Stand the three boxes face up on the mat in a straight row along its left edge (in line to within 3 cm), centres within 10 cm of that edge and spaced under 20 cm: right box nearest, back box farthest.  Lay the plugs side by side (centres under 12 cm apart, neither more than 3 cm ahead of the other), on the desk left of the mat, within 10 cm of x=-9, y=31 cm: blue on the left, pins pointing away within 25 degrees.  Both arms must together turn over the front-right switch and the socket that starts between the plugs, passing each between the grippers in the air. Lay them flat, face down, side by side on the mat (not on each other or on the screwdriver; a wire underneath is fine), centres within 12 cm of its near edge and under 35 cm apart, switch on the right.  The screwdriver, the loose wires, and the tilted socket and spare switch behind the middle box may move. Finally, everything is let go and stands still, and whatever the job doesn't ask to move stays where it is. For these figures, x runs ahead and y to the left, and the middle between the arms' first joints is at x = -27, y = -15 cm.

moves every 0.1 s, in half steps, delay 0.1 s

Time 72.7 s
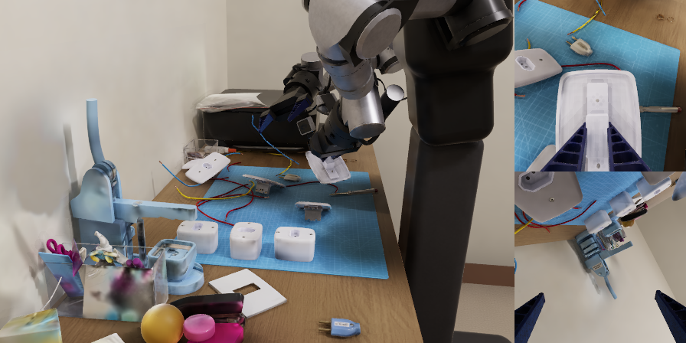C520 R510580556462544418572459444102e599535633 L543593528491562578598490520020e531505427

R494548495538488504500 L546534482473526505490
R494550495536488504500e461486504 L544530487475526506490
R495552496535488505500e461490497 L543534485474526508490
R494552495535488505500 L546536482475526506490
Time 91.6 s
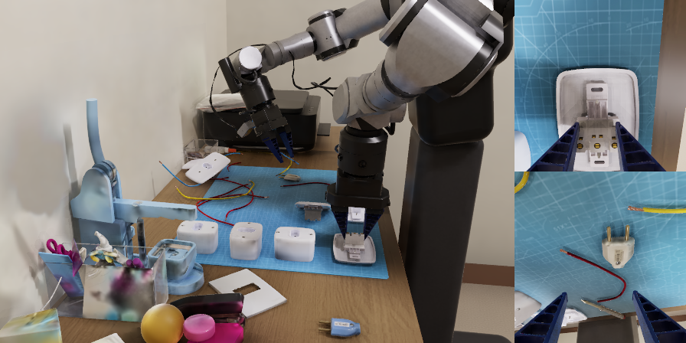C520 R520607572534591477551503586061e549523609 L550618474503598518599500485036e557515408

R496506509505494504500
R496506509505494504500e496488503
R495504511505494504500e496488505
R494504513506494505500
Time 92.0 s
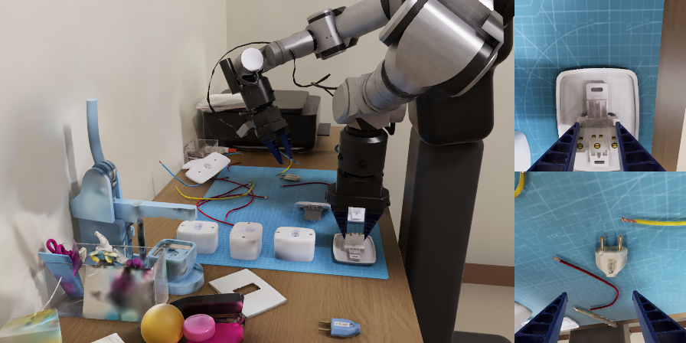C520 R519609575533593482546501589061e549522610 L550618474503598518599500485036e557515408

R496504509505494504500
R497504507503496504500
R496502505
hold
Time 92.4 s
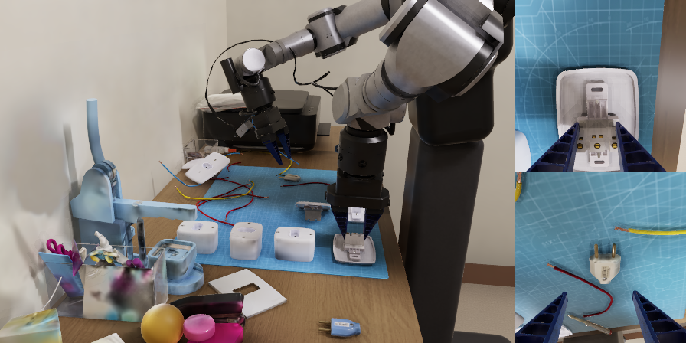C520 R519609576531594485544500590061e549522610 L550618474503598518599500485036e557515408

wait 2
L502500501500500500525
L502500501500500500525
L501498503500500500520
hold
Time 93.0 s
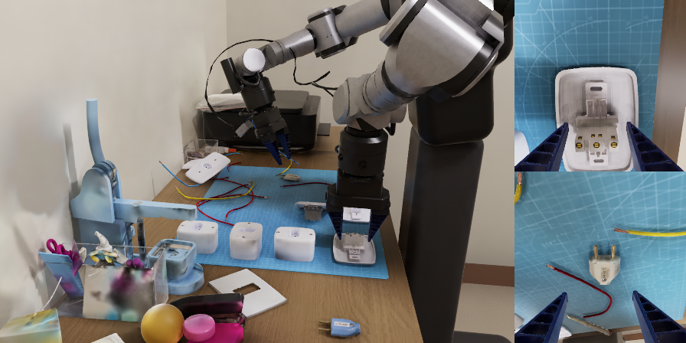C520 R519610577531594485544500590061e549522610 L550618473503599517599500485059e557514408

L500498504
L500498504
L498498504
R507514499 L499474502
R512526499 L499454497
R513522500 L498462499
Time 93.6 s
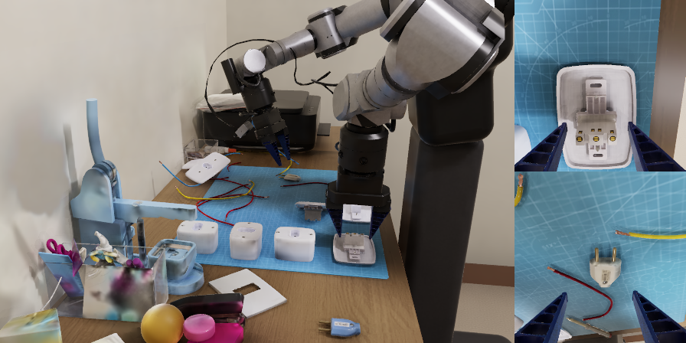C520 R519611577530594485544500590061e549522610 L550615473503599517599500485059e557513408

R510522498 L499470502
R510526498 L500468500
R512528499 L500470500
R507522499 L500476500
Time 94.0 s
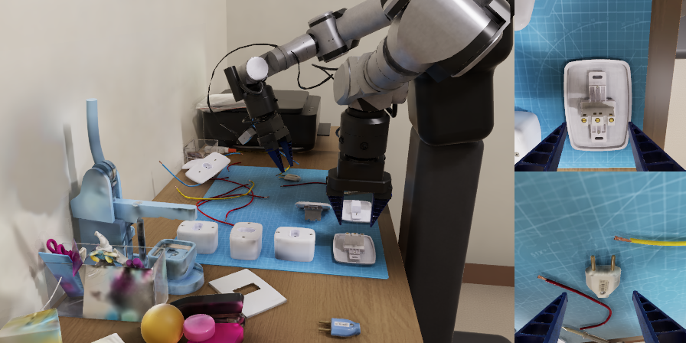C520 R521616576530594485544500590061e550525610 L550609472503598517599500485059e557507406

R507516499 L500480500
R507514499 L499488502
R505514498 L501496503
R505514498
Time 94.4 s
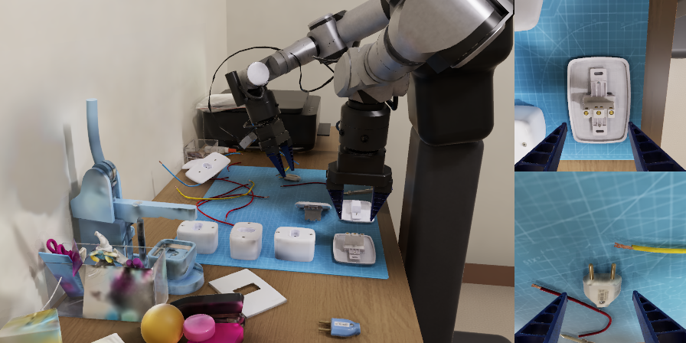C520 R521619576530594485544500590061e550526609 L550606472502598517599500485059e557505406

R505514498 L503498504
R507514499 L503498504
R505510498
R504506500
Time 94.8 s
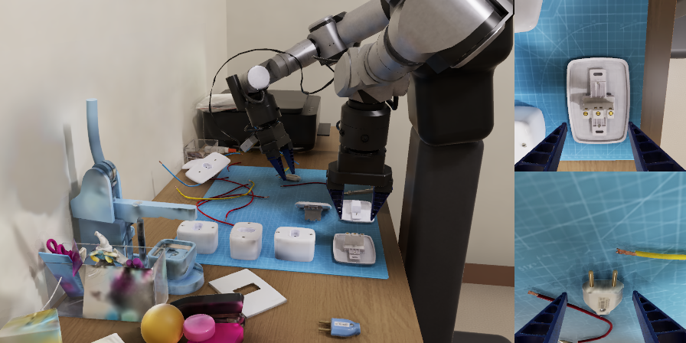C520 R522621576530594485544500590061e550527608 L550606472503598517599500485059e557505406

hold
hold
hold
R503502499500502500460
R500502500500502500460
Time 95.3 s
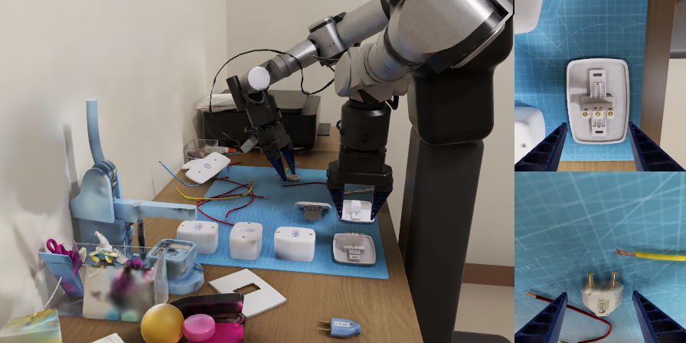C520 R522622576530594485544500590054e551527608 L550606472503598517599500485059e557505406

R500500500500500500460
R500500500500500500464
R500500500502500501465
R500500500502500501465
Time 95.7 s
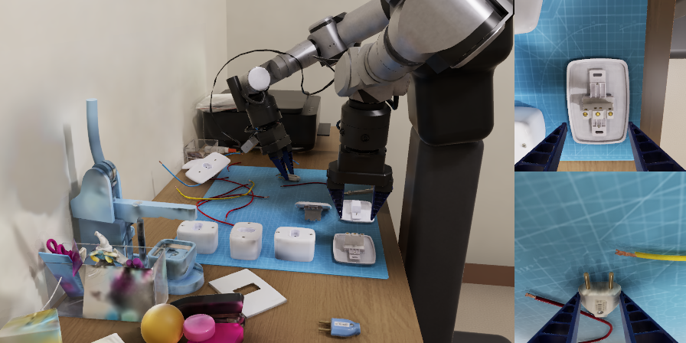C520 R522622576530594485544500590036e551527608 L550606472503598517599500485059e556505406

R499474497 L487494518506494501500
R499450497 L475486539513490501500
R491440476498510499490 L465482550516486503500
R489442457498520499490 L457482553518484504500
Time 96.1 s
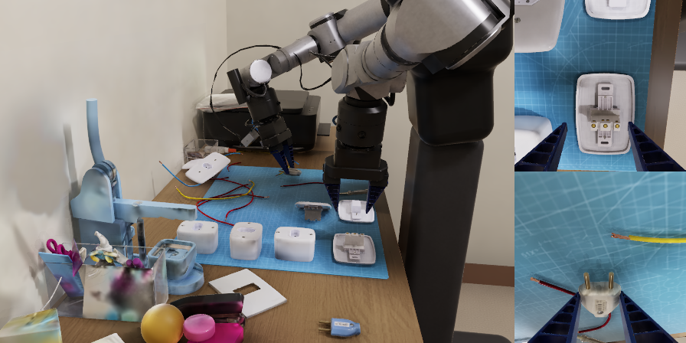C520 R522616575531594485546499589036e551525611 L548603478501597524599501489059e556505406

R490452460499518502490 L462486544516486503500
R490466460499518502490 L460486543516484503500
R490474451500522500490 L459484549517482501500
R489476448499522502490 L459484549517484501500
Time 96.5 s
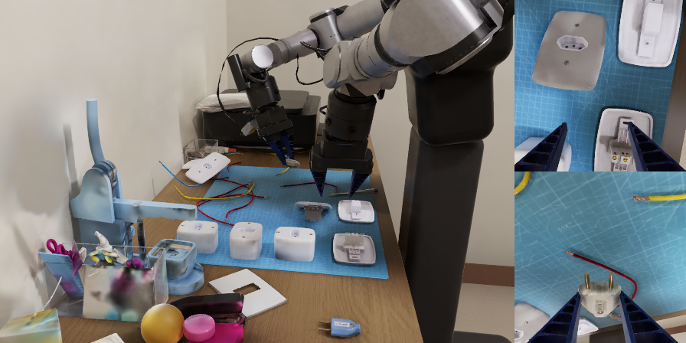C520 R520607566528594480562498579036e550522612 L540599491496592539600504502059e554507407

R487478448497522501490 L457484548516484503500
R488478450497524501490 L456482550516482503500
R488478450499524502490 L457484548516484503500
R490478451499522502490 L457484548516484503500
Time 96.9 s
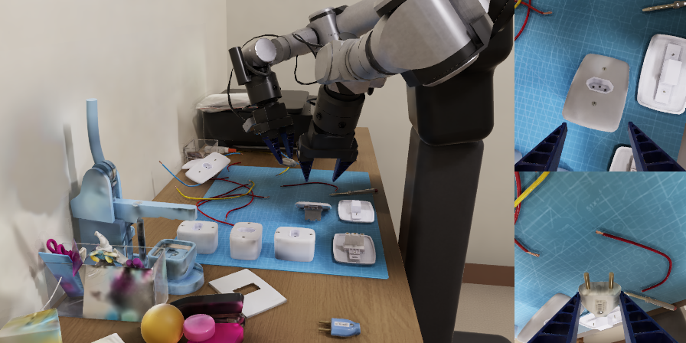C520 R518603557524594475574499568036e550522611 L534595502490587548599504513059e553511409

R489478448499522502490 L456484550519482502500
R488478450500522500490e496508489 L459486549519484502500
R489480453499520502490e497510488 L462488544514484502500
R494484457497520501490 L466488539513486501500
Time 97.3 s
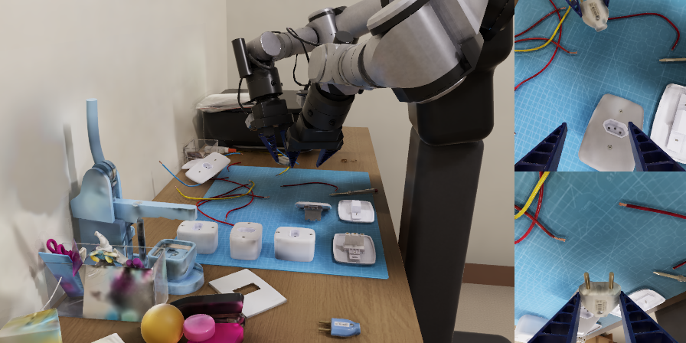C520 R515599547519594472584499554036e549522610 L526590513483579558597504524059e551517412

R495486464498516499490 L470492530511488501500e491516514
R496488471500512500490 L475496521509490500500e493512510
R494490480499508502490 L482500514504494500500
R495490482499506502490 L482500509504494502500
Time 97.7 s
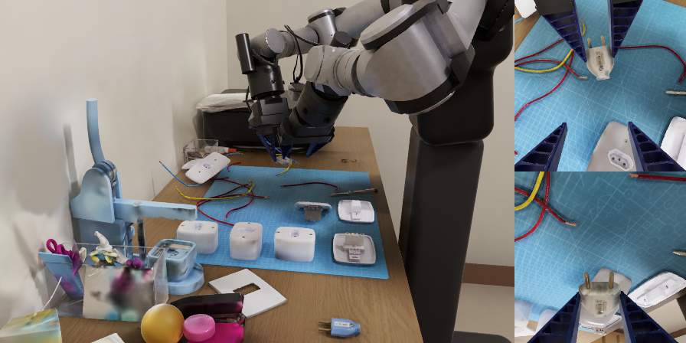C520 R514597540515594470590499543036e548523609 L521587521478574564595502531059e550522415

R496492485500506500490 L482500509504494502500
R496492485499504502490 L485502508503494499500
R497494488499504502490 L487504505
R496494489500504500490 L486502502502496501500
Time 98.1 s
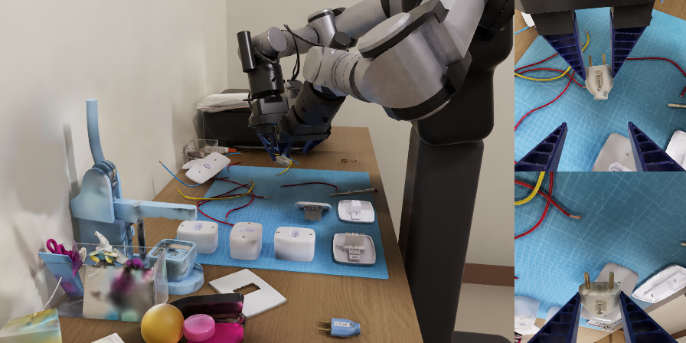C520 R514596538514594469592499540036e548523608 L520587524476572565594501533059e550524416

R496494489500504500490 L485500504
R496494489500504500490 L488504503503494499500
R496494489499504502490 L487504505503494499500
R497494492 L491506500
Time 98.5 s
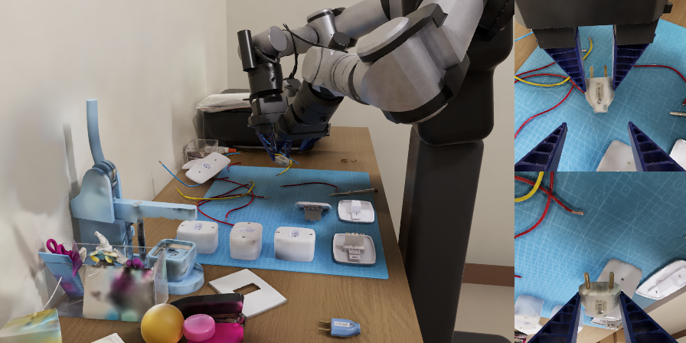C520 R513595536513594469593499537036e548523608 L518586526474570567593500535059e550525417

R499496497 L491506496
L492506494
L492506494
L494506495
L494506495
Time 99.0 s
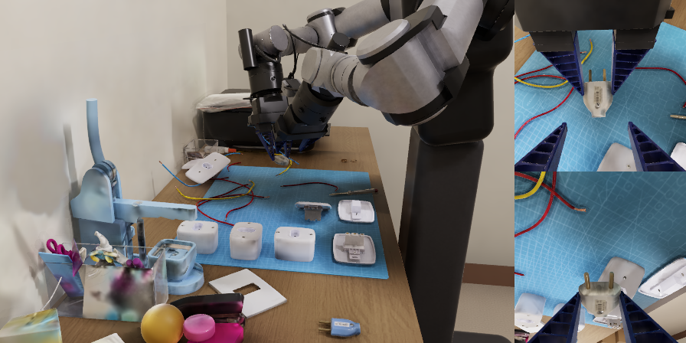C520 R513595536513594468593500537036e548523608 L518586526474570567593500536059e550526417

L495504496
L497502496
hold
hold
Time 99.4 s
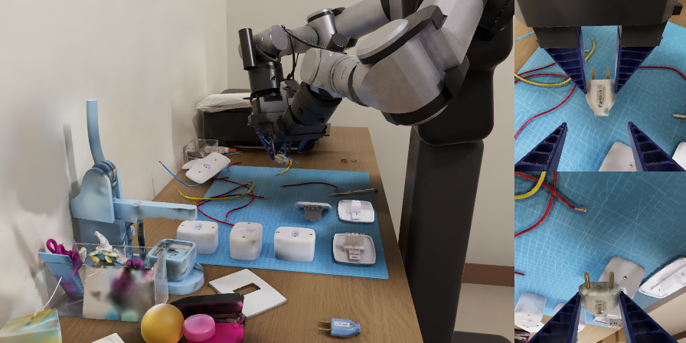C520 R513595536513594468593500537036e548522608 L517586525474570566593500536059e550526417

hold
L495514511
L492524521
L494524522
L495516515
L497514512
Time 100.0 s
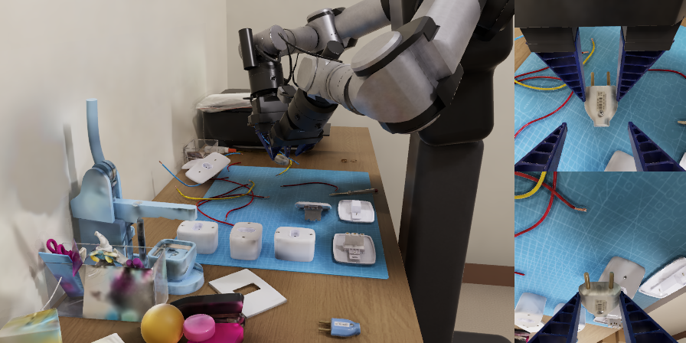C520 R513595536513594468593500537036e548522608 L516591529474570566593500537059e549530421

L497512512
L498512510
L496510509
L497508507
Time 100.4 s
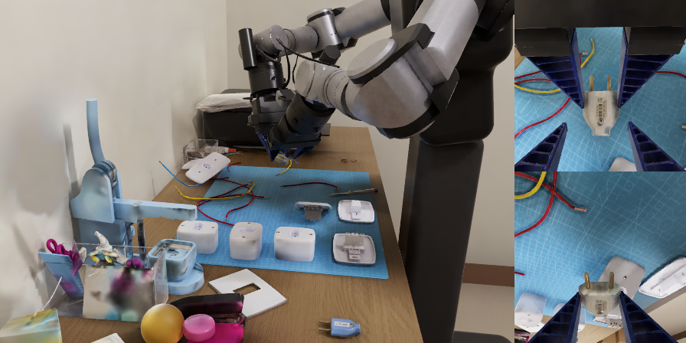C520 R513595536513594468593500537036e548522608 L515593531474570566593500537059e548532423

L498508510
L498508510
L499506506
L499502502499500502460
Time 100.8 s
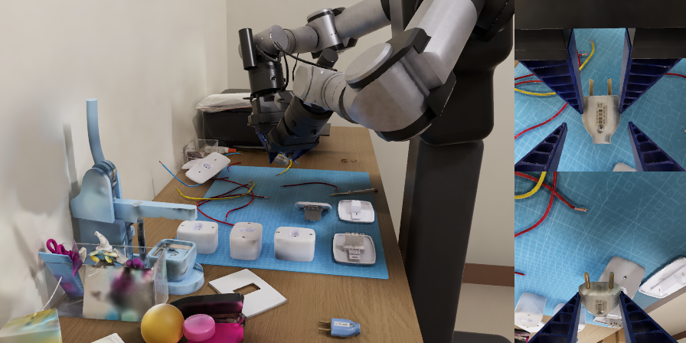C520 R513595536513594468593500537036e548522608 L514594532474570566593500537059e548534424

L501500503499502502460
L504500502500502500460
R506500501 L500500500500500500466
R504500500 L498500499500500500466
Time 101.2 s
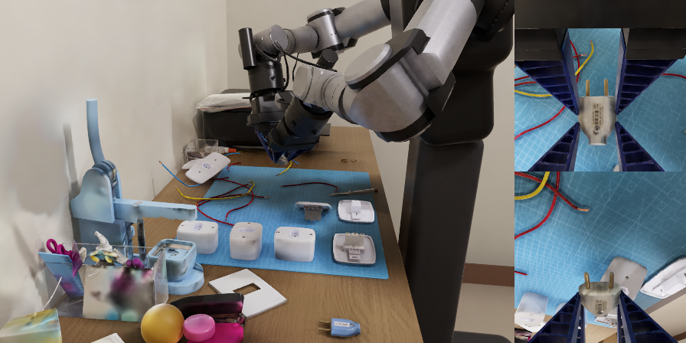C520 R513595536512594468593501536036e548522608 L515594533474570566593500536035e548534424

R504500500 L498500499500500500466
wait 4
R503500499501500498526
R503500499501500498526
R501502498500500500521
R491500500 L505498504
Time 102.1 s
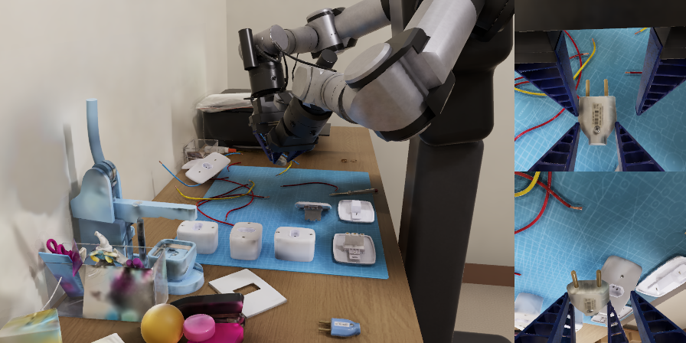C520 R514595536514594469593499537058e548522607 L514595532474570566593501537035e548533424

R493500501 L505498504
R495500502 L505498504
R495500502 L504500502
R496488505 L511484481500498500490
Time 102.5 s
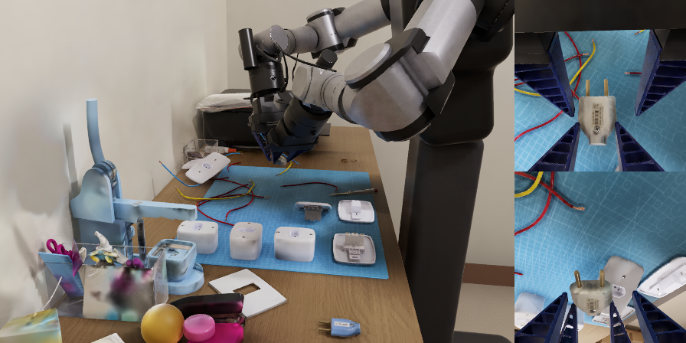C520 R514595536513594469593499537060e548522608 L514595532474570566593500537035e548533424

R494478508 L517470459
R497472507 L521476446500490500490
R497472507 L523490438502482501490
R497470507 L527498433501482498490
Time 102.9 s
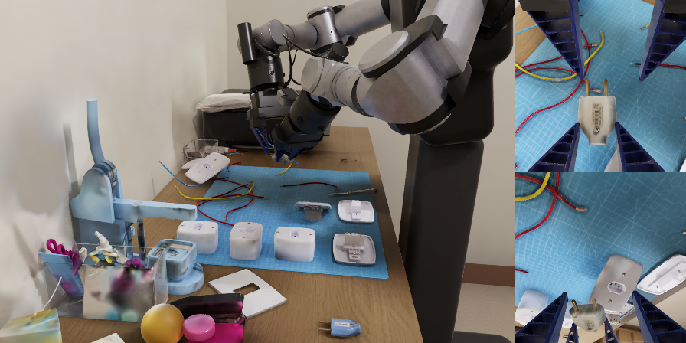C520 R513591537513594469593499536060e547521609 L516591523469570564590501543035e553529417

R498480504 L521496461501490498490
R498482504 L515498463502490501490
R499476506 L517502446502482501490
R497470507 L523510431499478497490
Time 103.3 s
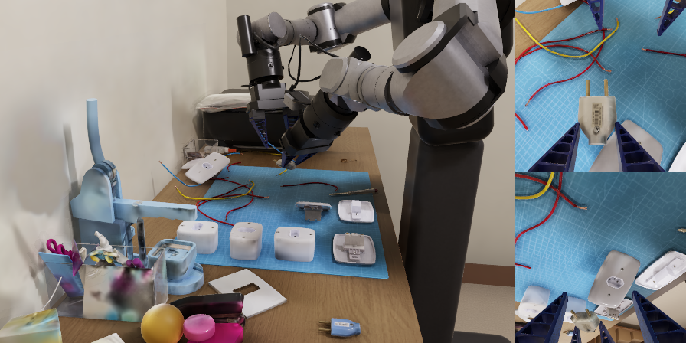C520 R512587539513594469593499536060e547518610 L518591511461570560585501553035e563525410

R498480504 L519504456501486498490
R498484504 L519504456501486498490
R500484504 L517502444502480501490
R498482504 L522506435500478500490
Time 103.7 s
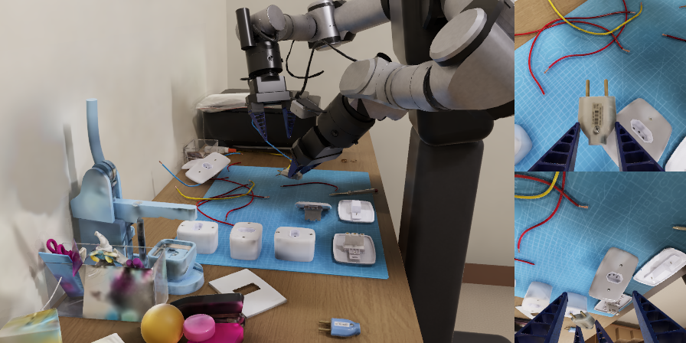C520 R511583540513594469593499536060e547516611 L521593499453570554576501565035e573520404

R499488502 L519504456501486498490
R500492500 L517504455501484498490
L517504441500480500490
L522508435501478498490
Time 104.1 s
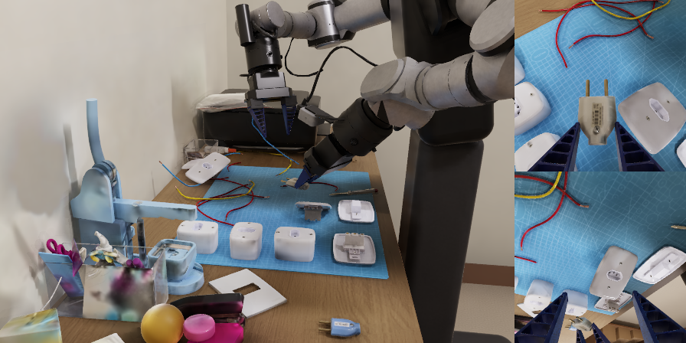C520 R511581541513594469593500536060e547515611 L523594487446570546566501575035e584515401

L516504457501484498490
L517504455501484498490
L516502443502480501490
L519508432500476500490
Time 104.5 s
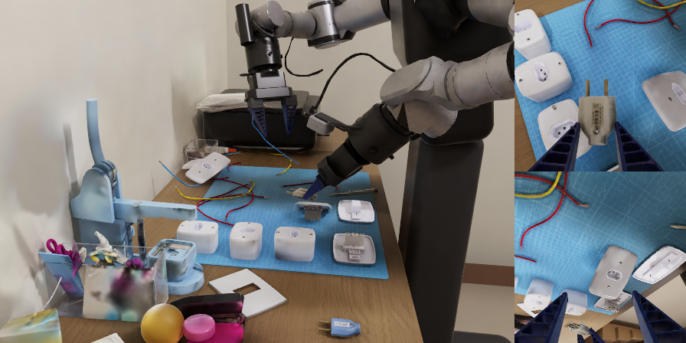C520 R511581541513594469593500537060e547515611 L526595476440570539555501584035e595510400

L513510449498482499490
L514512447499484497490
L513510435500480500490
L517514422496476498490
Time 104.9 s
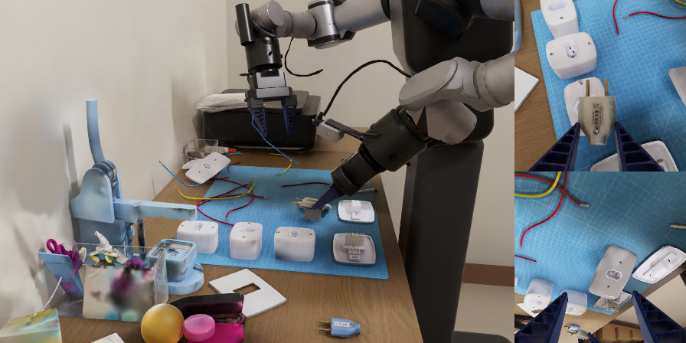C520 R511581540513594469593500537060e547515611 L528596464435570531543500590035e606506402

L515510445499482497490
L514508447498482499490
L514510433498478499490
L518512424498476499490
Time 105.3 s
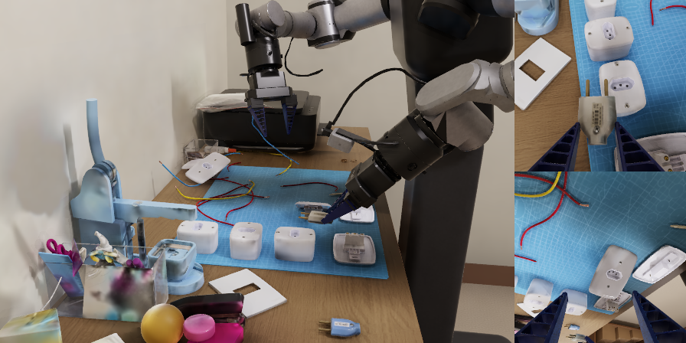C520 R511581540513594469593500537060e547515611 L531598452432570520529500596035e616504405

L512508446498484499490
L514510447498484499490
L515510434500480500490
L519512423498476499490
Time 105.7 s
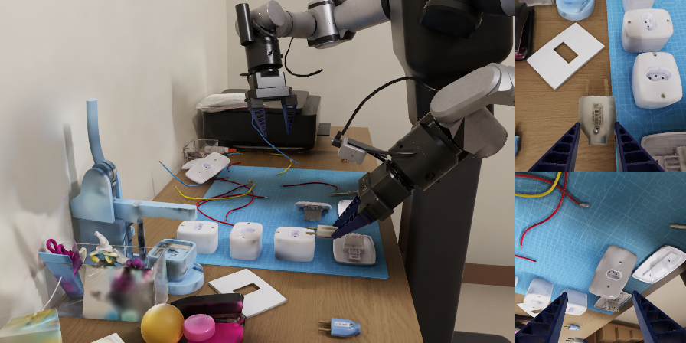C520 R511581540513594469593500537060e547515611 L533599440429570511515500599035e624503410

L512508446498484499490
L512524455501486498490
L514540447501484498490
L512538455498486499490
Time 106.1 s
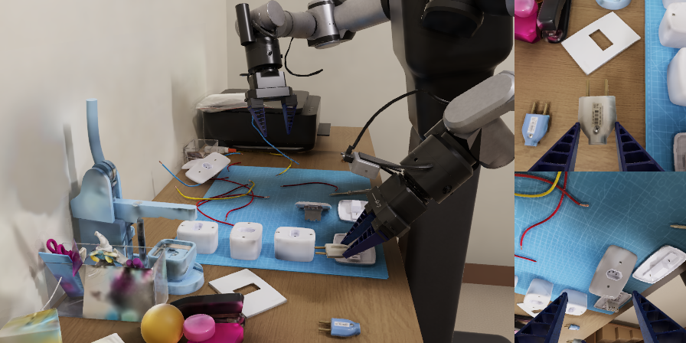C520 R511581540513594469593500537060e547515611 L535603428429570502502500600035e629505413

L508544479498494499490
L503550495
L503546499
L503534499
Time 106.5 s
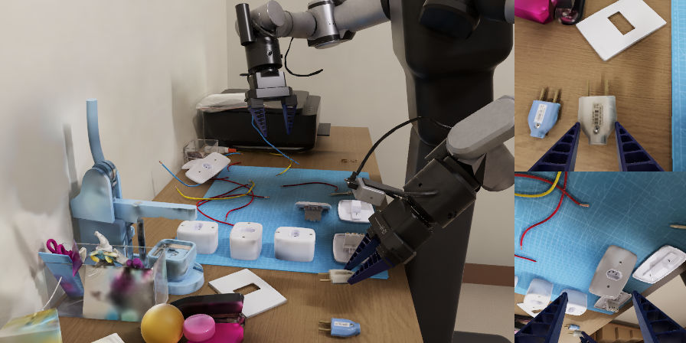C520 R511581540513594469593500537060e547515611 L536611424429570498498501600035e630512416

L503528499
L503526499
L503524499
L502518501
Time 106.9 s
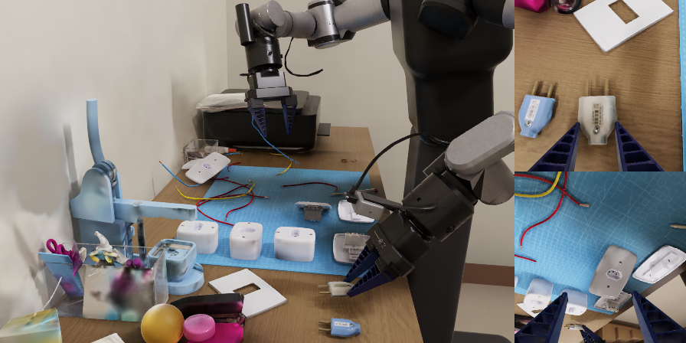C520 R511581540513594469593500537060e547515611 L537617424429570498498501600035e630517418

L502516501
L502514501
L503514499
L502514501
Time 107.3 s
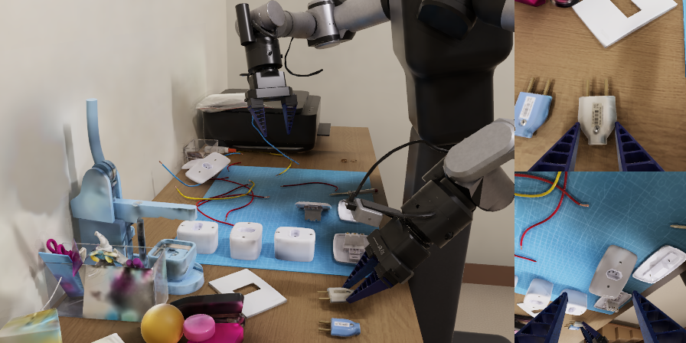C520 R511581540513594469593500537060e547515611 L536619424429570498498501600035e630519418

L502512501
L502508501
L504504500
L504504500
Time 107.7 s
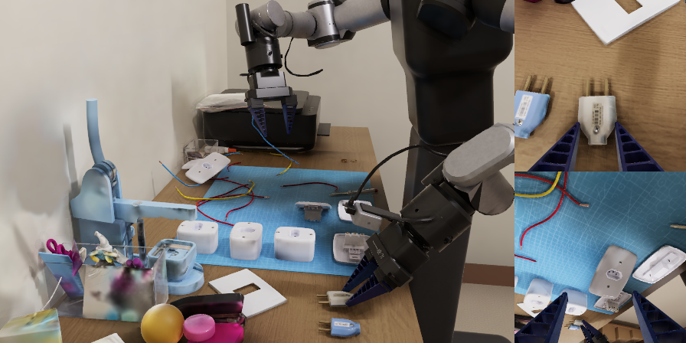C520 R511581540513594469593500537060e547515611 L536621424429570498498501600035e630521419

L504504500
L503504499
hold
hold
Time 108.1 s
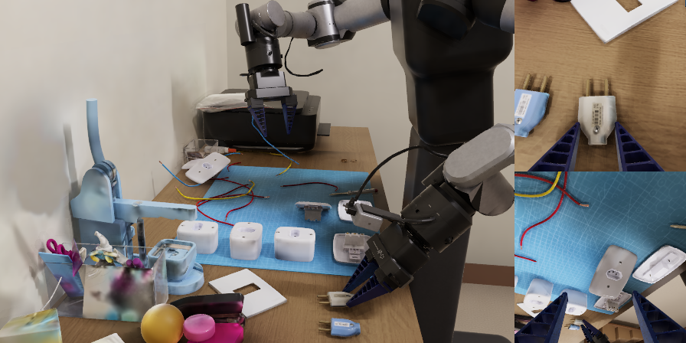C520 R511581540513594469593500537060e547515611 L537621424429570498498501600035e630521419

hold
hold
L500500500500500500528
L500500500500500500528
L500500500500500500522
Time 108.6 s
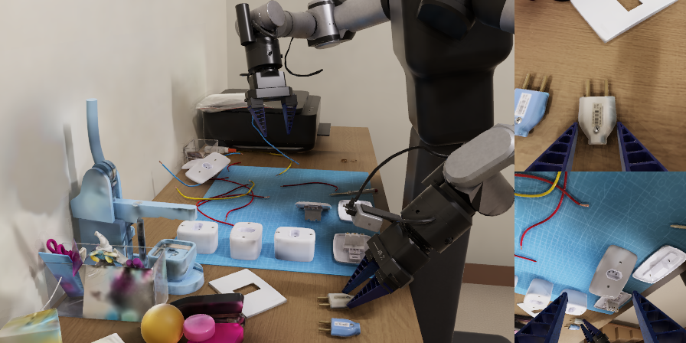C520 R511581540513594469593500537060e547515611 L537621424429570498498501600048e630521419

hold
hold
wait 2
L513476500
L524452500
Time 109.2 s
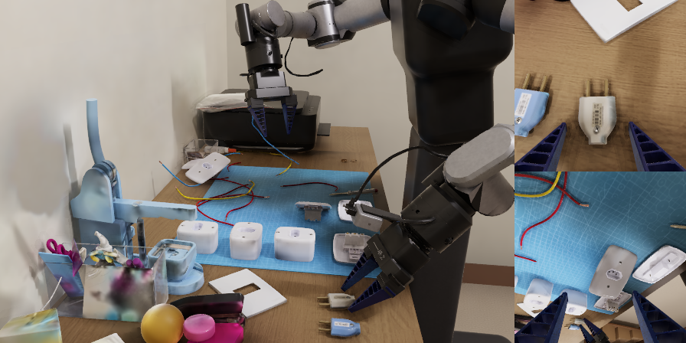C520 R511581540513594469593500537060e547515611 L537621424429571498498501600060e630519419

L523418507
L521396508
L512406508
L503424508
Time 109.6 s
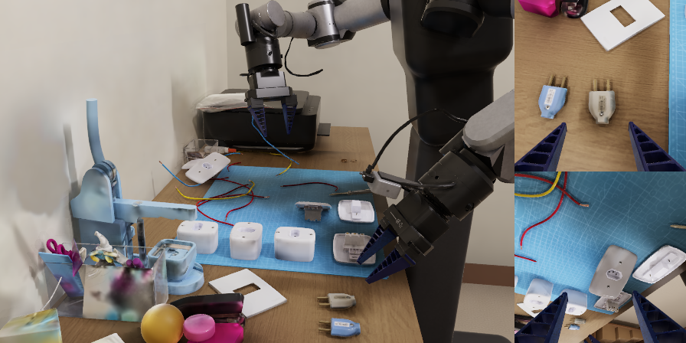C520 R511581540513594469593500537060e547515611 L543603423429571497498501600060e635504419

L497456507
L497484507
L497494507
L497494507
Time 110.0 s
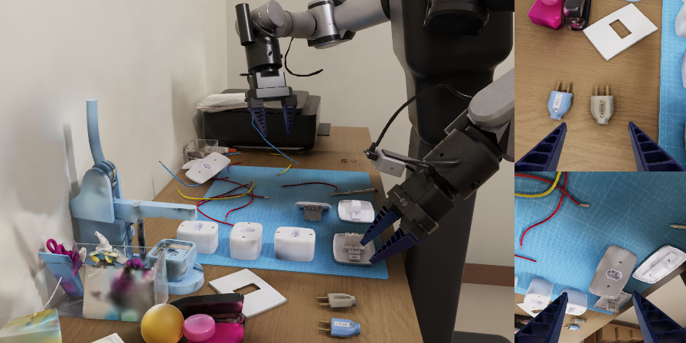C520 R511581540513594469593500537060e547515611 L543598423429571497498502600060e636498419

L497494507
L495494506
L496496503
hold
hold
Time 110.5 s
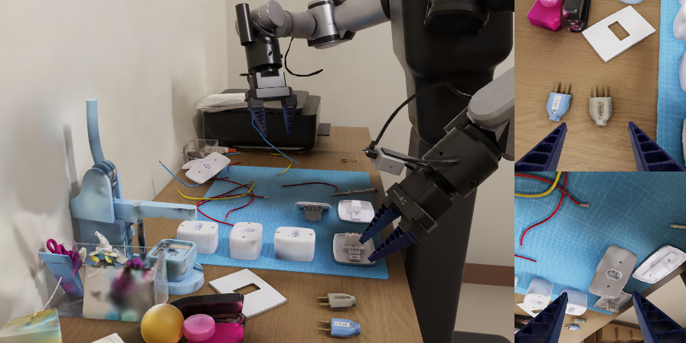C520 R511581540513594469593500537060e547515611 L543598424429570498498501600060e636498419

hold
hold
hold
hold
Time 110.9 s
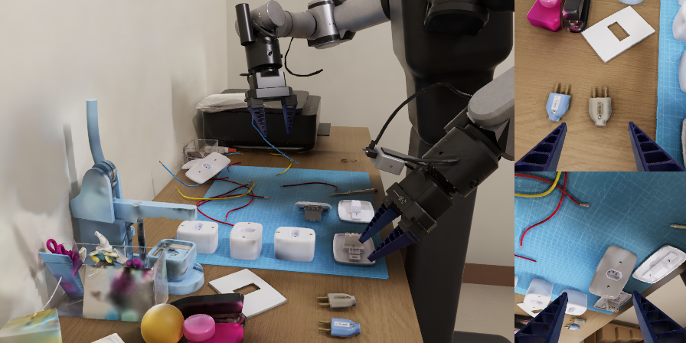C520 R511581540513594469593500537060e547515611 L543598424429570498498501600060e636498419

hold
hold
hold
hold
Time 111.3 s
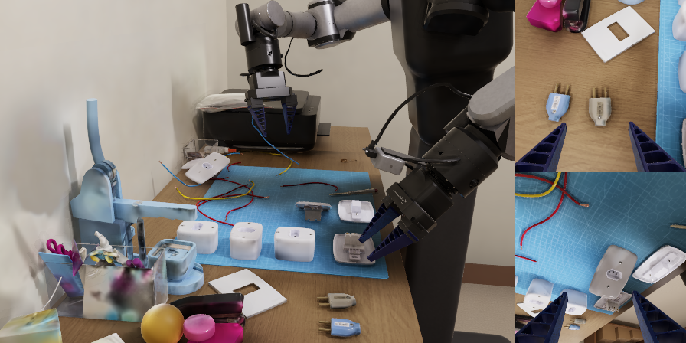C520 R511581540513594469593500537060e547515611 L543598424429570498498501600060e636498419

hold
hold
hold
hold
